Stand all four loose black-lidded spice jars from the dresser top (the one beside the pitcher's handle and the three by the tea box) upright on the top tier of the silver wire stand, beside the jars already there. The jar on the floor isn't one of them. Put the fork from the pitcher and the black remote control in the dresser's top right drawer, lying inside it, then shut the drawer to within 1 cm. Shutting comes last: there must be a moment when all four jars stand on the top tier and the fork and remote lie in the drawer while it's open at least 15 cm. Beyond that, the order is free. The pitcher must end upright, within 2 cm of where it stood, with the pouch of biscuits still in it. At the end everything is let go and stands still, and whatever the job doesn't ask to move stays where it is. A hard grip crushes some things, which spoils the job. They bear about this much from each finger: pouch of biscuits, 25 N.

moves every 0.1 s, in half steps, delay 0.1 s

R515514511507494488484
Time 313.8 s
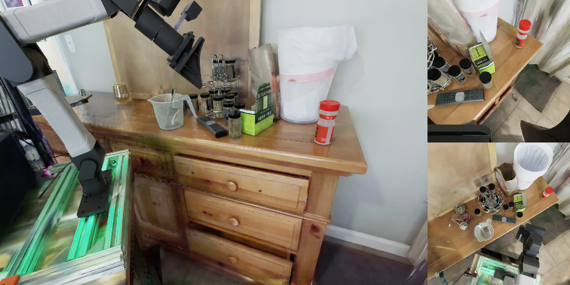C529 R486535398568569524533499406074

R528526522514490474484
R539538533519484462495
R548538542520480458508
R561524546524478449500
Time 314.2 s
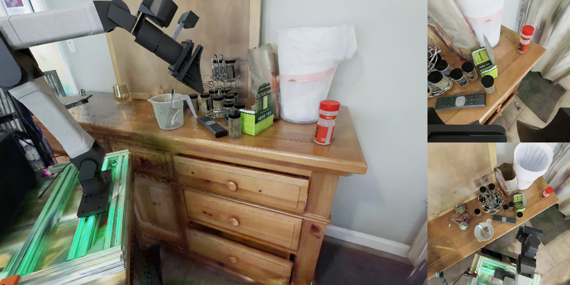C529 R488541400574561530537501407059

R566512547525478444500
R559512545525478444500
R554512542524478447500
R544520536521480451500
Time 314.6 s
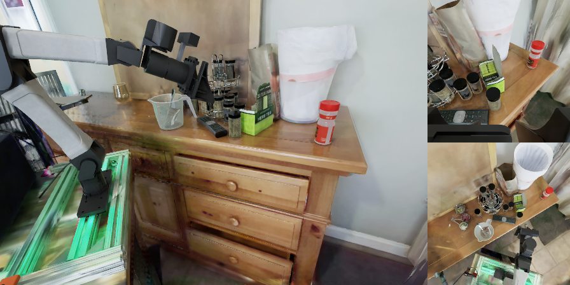C529 R496550407581538544546503411057

R536520530516484459500
R531520525514486466500
R526522520510488475500
R520526515508490482500
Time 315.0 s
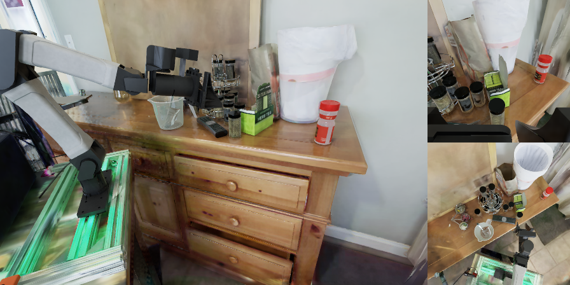C529 R500553410583521551552501415057

R513526511507492486500
R509528510506492490500
R506532507504494493500
R503536505503494495500
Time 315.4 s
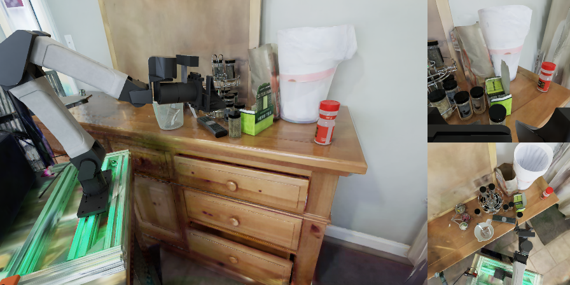C529 R502555412583512554555500416057

R503540505503494497500
R501540504
R499536502
R496530501
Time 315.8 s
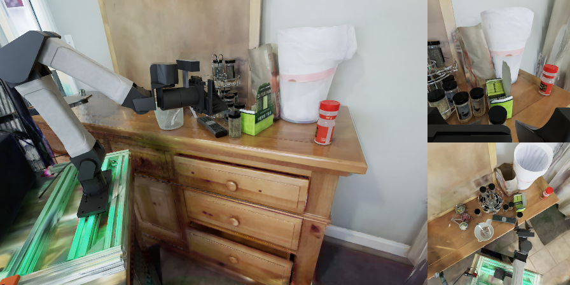C529 R503556413583509555556499417057

R496528501
R494532500500498506500
R494536500500498508500
R494538500500498508500
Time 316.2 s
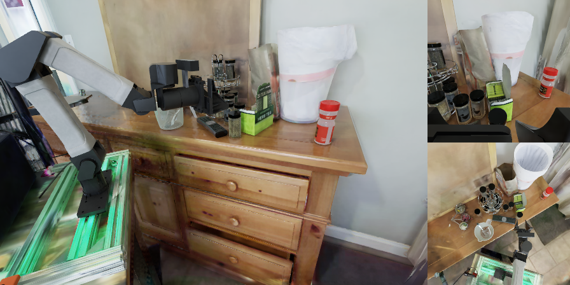C529 R503555413583507556556498417057

R494536500500498508500
R496522499500500506500
R498506499
R500496500
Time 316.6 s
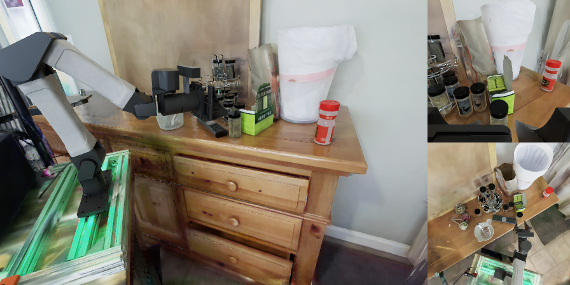C529 R503561413582510556557500418057

R500496500
R500496500
R500496500
R500496500
R500496500
R500496500
R500496500
hold
R517510512500500500507
R534522522500500498507
R547530531
R552526532
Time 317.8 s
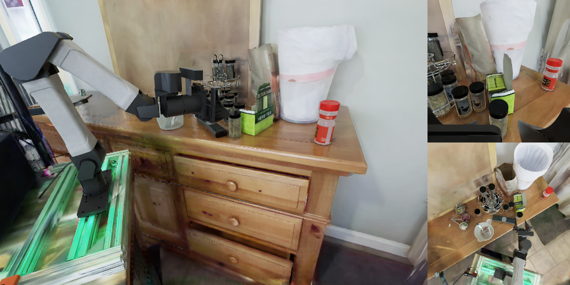C529 R505566414581513557557501418065

R539498525502502493500
R540482519503502489500
R537480517503502489500
R538490519502502491500
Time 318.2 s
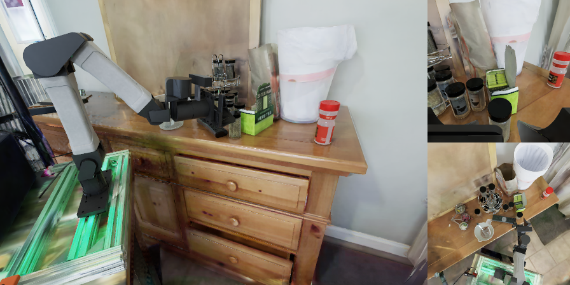C529 R509568417581513557557501418064

R529498515
R524500513
R524498513
R526496514
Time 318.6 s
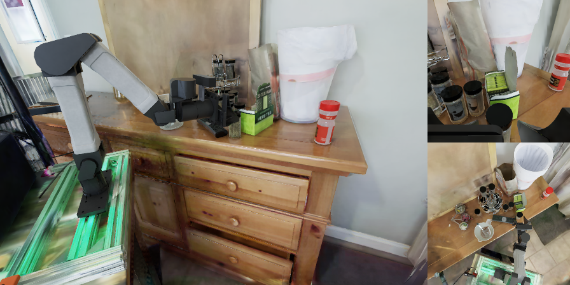C529 R512569419581512557557500418064

R527498516
R526500514
R523498511
R518496508
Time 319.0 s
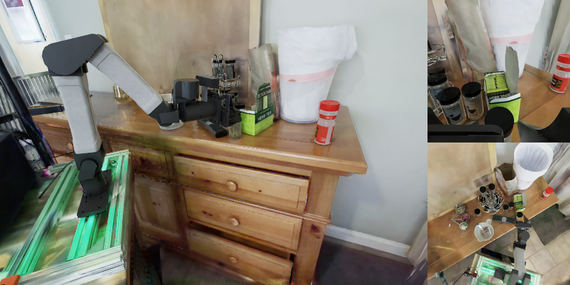C529 R514570421581511557557500418064

R514494507
R512492507
R512492507
R512494505
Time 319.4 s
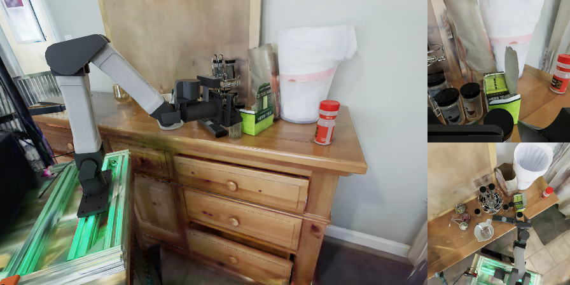C529 R515570421582511557557500418064

R506498500
hold
hold
hold
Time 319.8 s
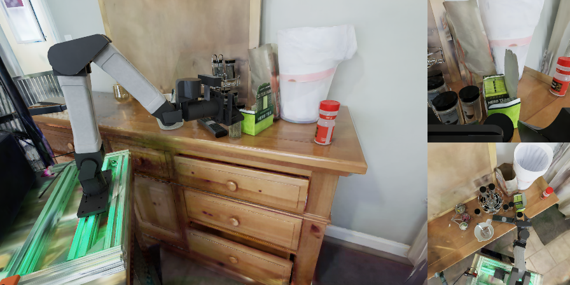C529 R516569422582510556557500418064

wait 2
R500502500500500502460
R500502500500500502460
R500502500500500502460
R500502500500500502460
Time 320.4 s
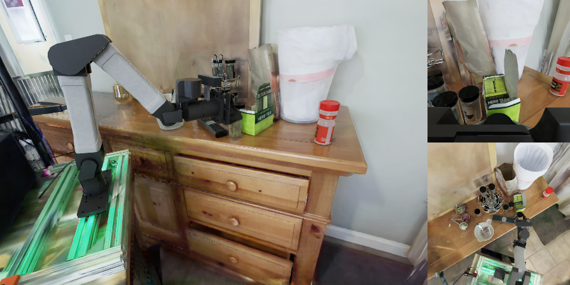C529 R516569422582510556557500418042

R498502500500500502460
R498502500500500500460
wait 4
R494484501499498504490
R488464501498494509490
R472434505500484508490
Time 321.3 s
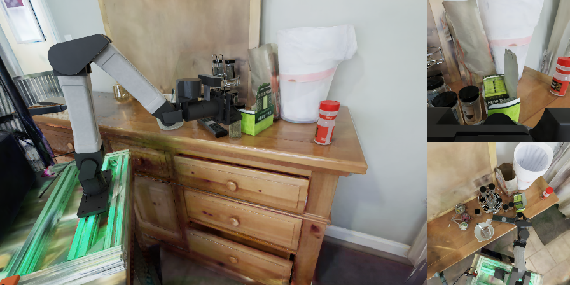C529 R516569422582511556557500418042

R457406509503474503490
R433384513508458498490
R418380508511448495490
R409390508511444495490
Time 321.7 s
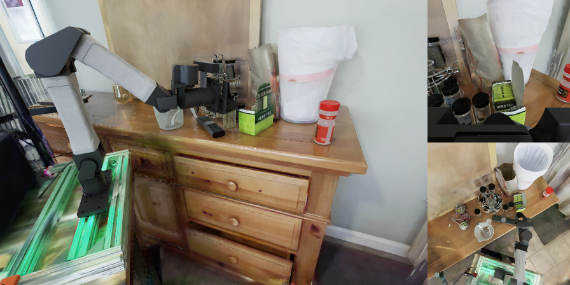C529 R511558422575511565565503424042

R406398511510442498490
R428396535510440498490
R451392552510440498490
R479384573509440496490
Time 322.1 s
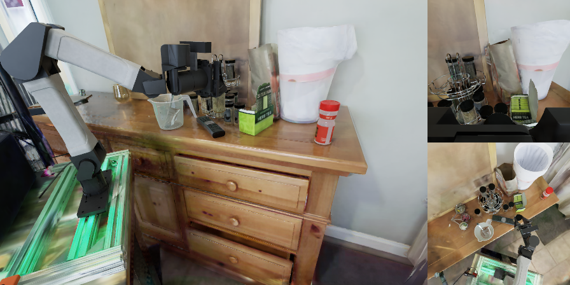C529 R502539425555504583583505445042

R499392585508440498490
R509408593506440500490
R508418597505440503490
R503442592504444501490
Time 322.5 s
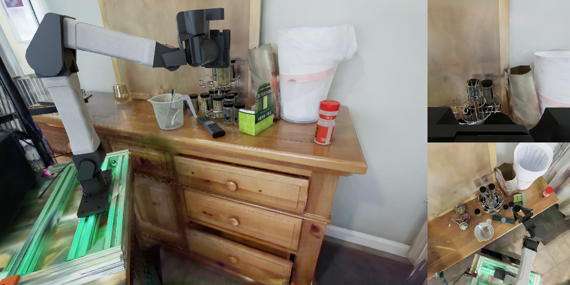C529 R508521438531497595595504469042

R501460586506448499490
R493482562504460499490
R495498561503462497490
R496502557505466495490
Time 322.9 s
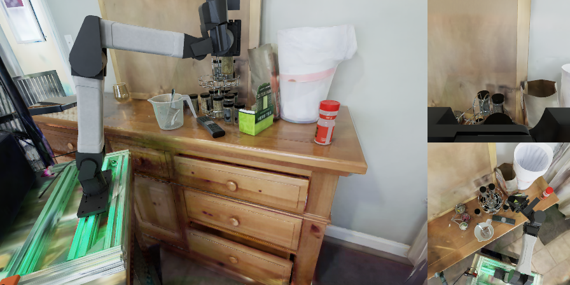C529 R511518450512495599599506488042

R500494558506466490490
R493490539506476490490
R491488531506478490490
R490484525506480490490
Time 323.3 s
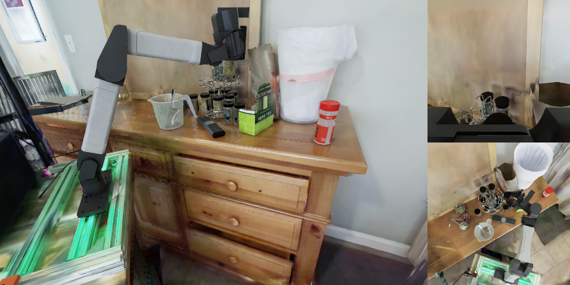C529 R512522458499493600600507501042

R494484526505480488490
R494490526504482491490
R493494522502484493490
R492494518502486493490
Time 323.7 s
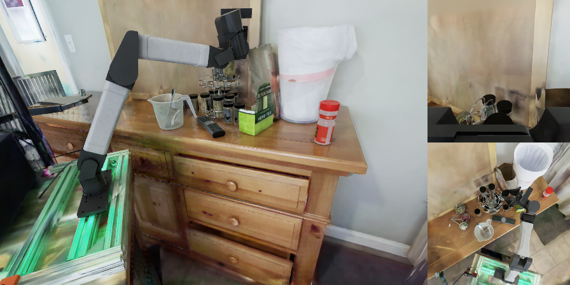C529 R513522463491491599599505510042

R494492516502488493490
R494492516502488491490
R496492517504488491490
R493492512502490493490
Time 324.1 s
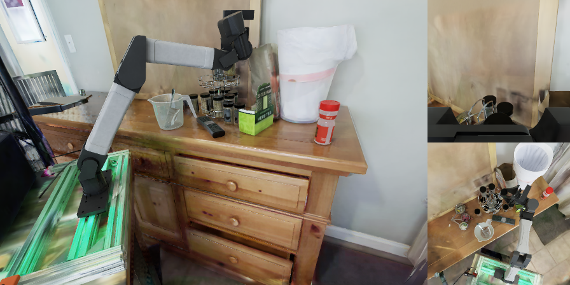C529 R514522465487490599599504514042

R491494506502492493490
R490492501500494494490
R492490500502496493490
R494490500500496494490
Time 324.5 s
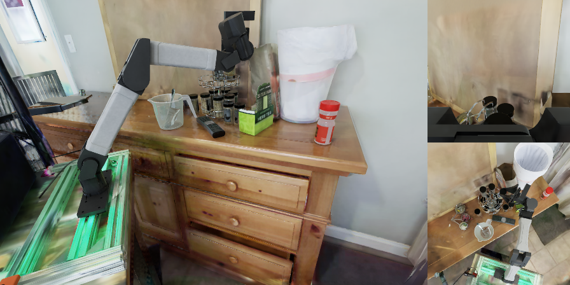C529 R513522466485490598599505516042

R494490500500496494490
R494492500500498494490
R496496501
hold
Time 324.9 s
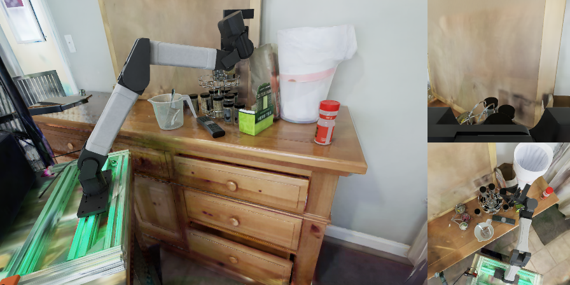C529 R513521466484490598599503517042

hold
hold
hold
hold
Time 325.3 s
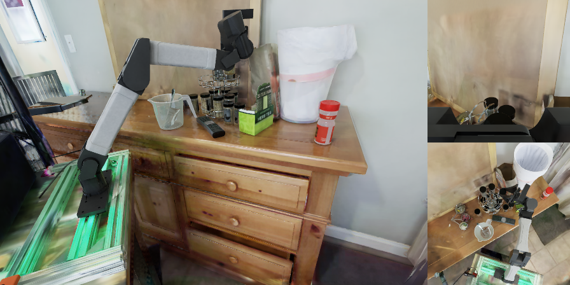C529 R513521466483490598599501517042

R500504500
R500510502
R501516506
R502522508
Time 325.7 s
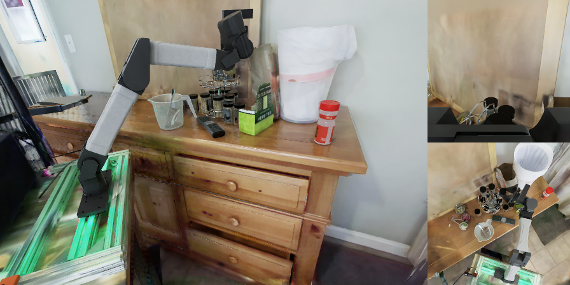C529 R513521466483490598599501517042

R502530510497502503490
R502534510
R504538509495502503490
R504538507493504504490
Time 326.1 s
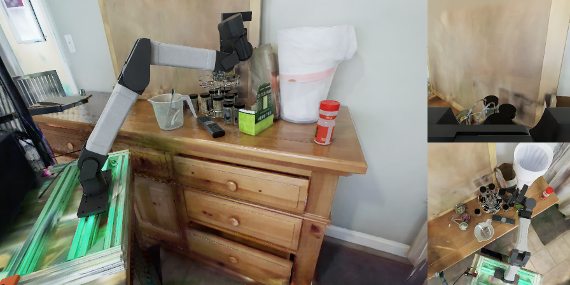C529 R512524468482491598598500518042

R504536507493504504490
R504536507491504504490
R503530505493504504490
R503526505493504504490
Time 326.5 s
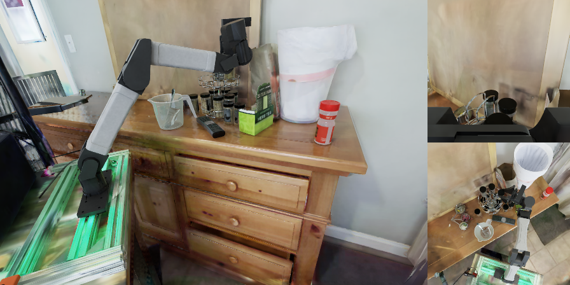C529 R512529469482494598598500518042

R503522503495504503490
R503524503493504504490
R503518503495504503490
R504514501495504503490
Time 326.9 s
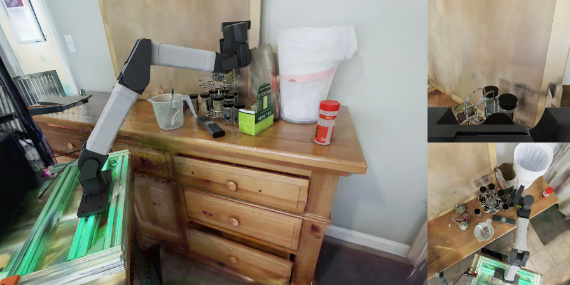C529 R512531470482496598598500518042

R504506501
R504502499
R504500499
R504500499499504504490
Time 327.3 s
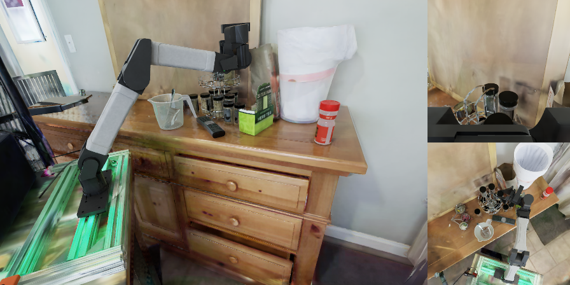C529 R512533470482498598598500518042

R504500499499504504490
hold
hold
hold
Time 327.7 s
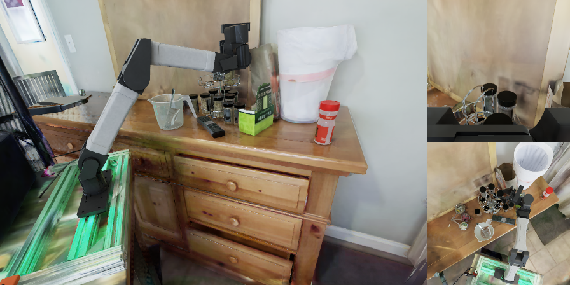C529 R512533470483498598599500517042

hold
hold
R500500498500500502514
R498500499500500502510
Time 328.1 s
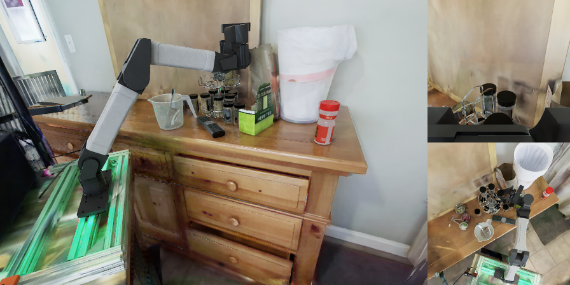C529 R512533470484498599599501516042

R498500499500500502510
hold
hold
hold
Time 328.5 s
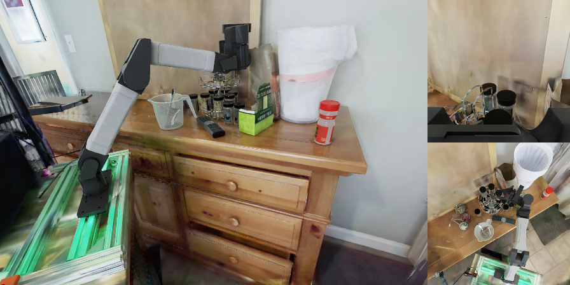C529 R512533470484498599599504516050

R498494500
R498492500
R498492500500498494500
R500492500
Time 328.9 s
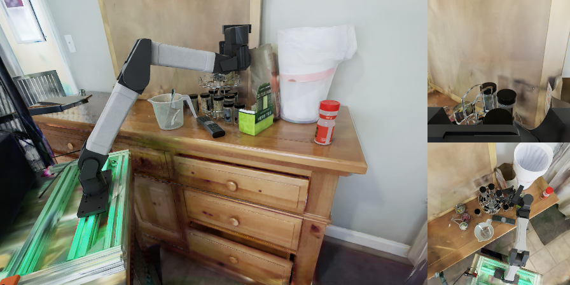C529 R512534470484498599599504516050

R498494500
R503486472500500498500
R507480445498502500500
R507484430493514504500
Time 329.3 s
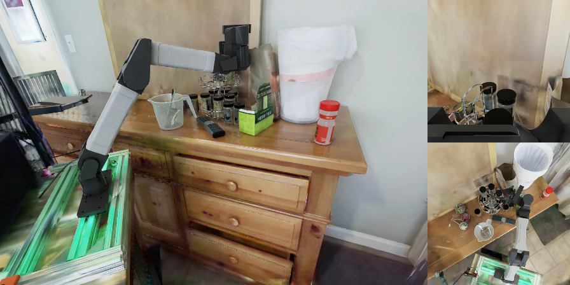C529 R512533469484498599599503516050

R510494419487526507500
R502512425481534513500
R495528439475540517500
R491544447472544521500
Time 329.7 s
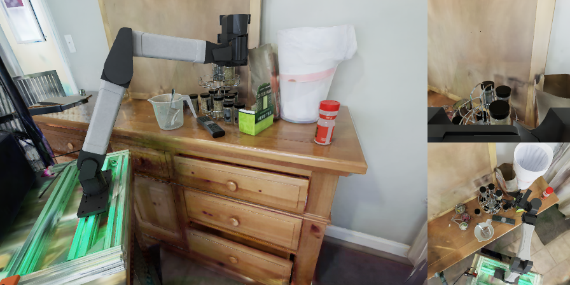C529 R512528456498503600600505501050

R491552447471546524500
R490554445471548526500
R492552442471548524500
R493550446471550524500
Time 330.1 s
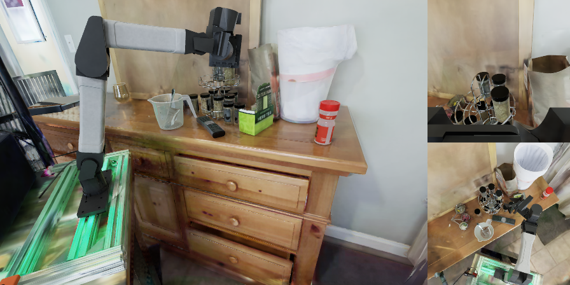C529 R508531450516514598598512482050

R496546452471550524500
R498546459471550524500
R499546465471550526500
R497548472470550528500
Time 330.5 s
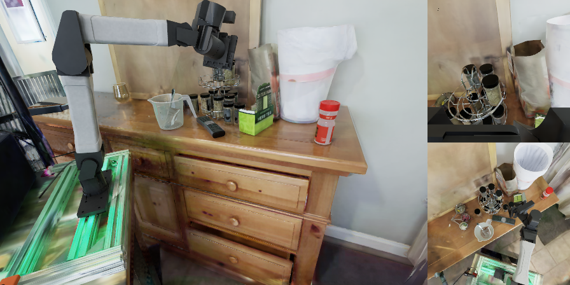C529 R507532442539529588589514456050

R497548472470550530500
R498544468470552528500
R501532465471552526500
R504522468474552521500
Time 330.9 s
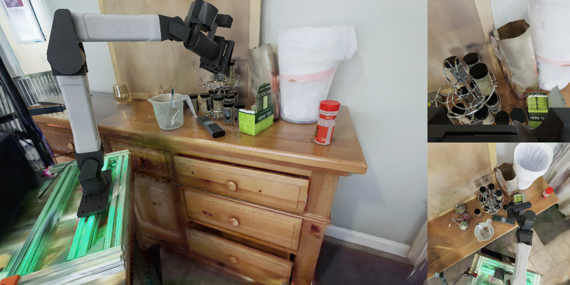C529 R505538440551545573575516436050

R505516472476552518500
R512528481476552518500
R517542485474552521500
R524560496473550523500
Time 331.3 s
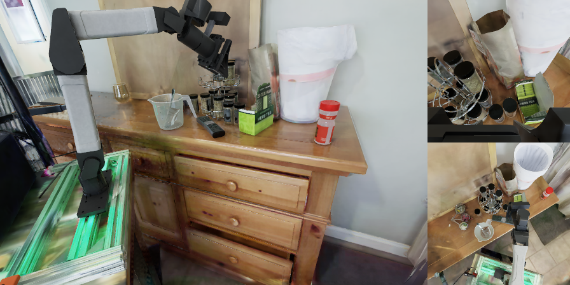C529 R505536438562553558562513422050

R527582501471548526500
R525592502472546528500
R521584501475540525500
R518568498479536522500
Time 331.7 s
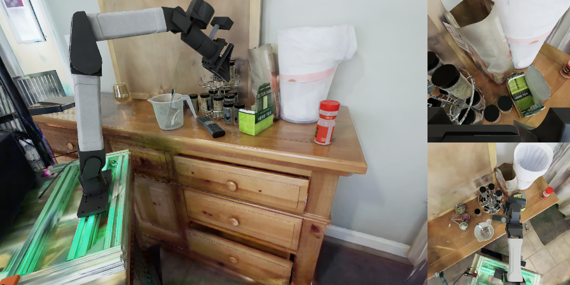C529 R508542441567563540545508411050

R513548495485526514500
R511542495486522512500
R508542498486518512500
R512544505487518514500
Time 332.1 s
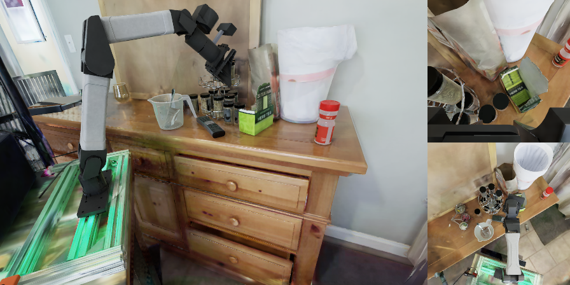C529 R510545441568568527533504406050

R512550507487518514500
R510554506487518514500
R507552502487516514500
R504544501488512511500
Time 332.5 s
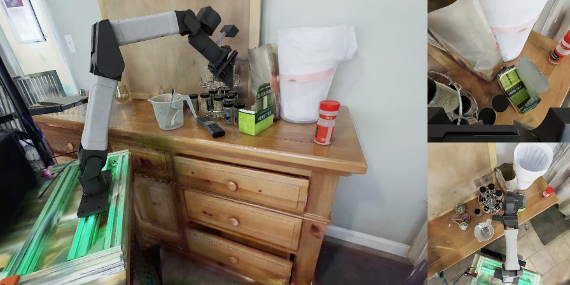C529 R511548443568570520527502404050

R504538499490508509500
R502534500492506508500
R504532501494504508500
R505532503494504508500
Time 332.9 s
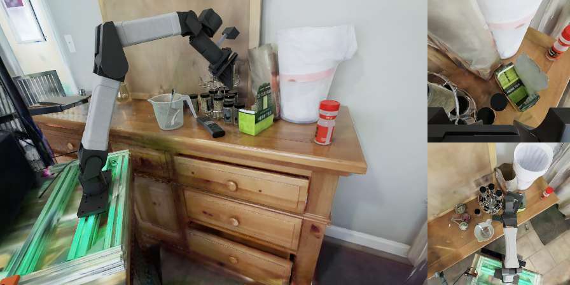C529 R511549442568571518525501403050

R505532503494502508500
R502532501494502508500
R500524500495502505500
R500508500
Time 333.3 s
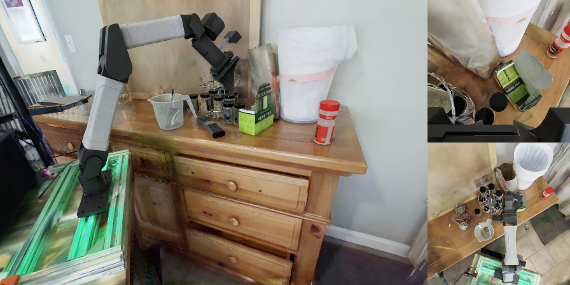C529 R512553442565574515523499403050

R500496502
R500492502
R502492501
R502494500
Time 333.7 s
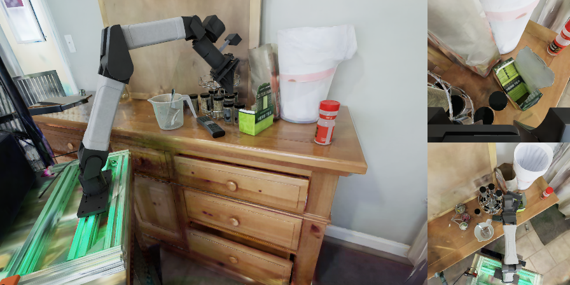C529 R512553443565574514523499403050

R502496500
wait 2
R515516502504496501500
R530532505507494504500
R539546509507492504500
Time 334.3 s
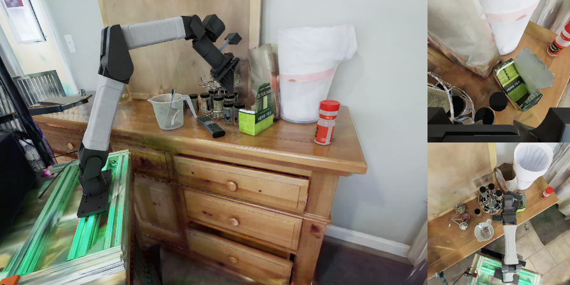C529 R512553443566574516523500403050

R544560510506494507500
R540566511501494506500
R530558513501494506500
R522542515502492501500
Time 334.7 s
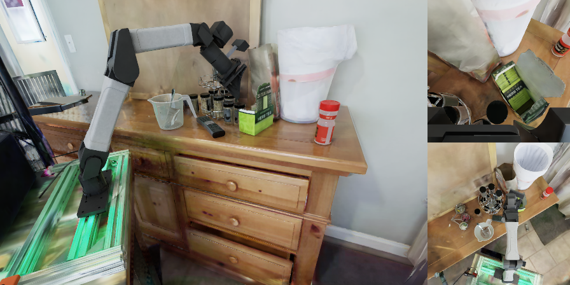C529 R518560443564575517523502403050

R519534512502492501500
R518532508502494501500
R518536506
R515538502
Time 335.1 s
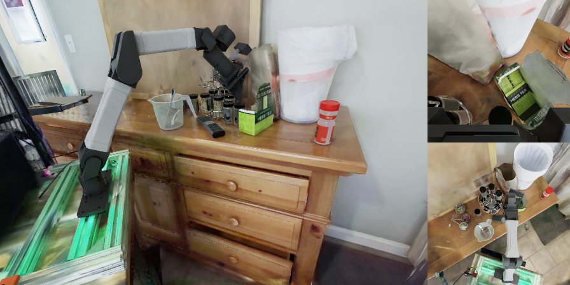C529 R520561445565574519524504403050

R513538503499496504500
R513538503
R513538503
R511534501499494502500
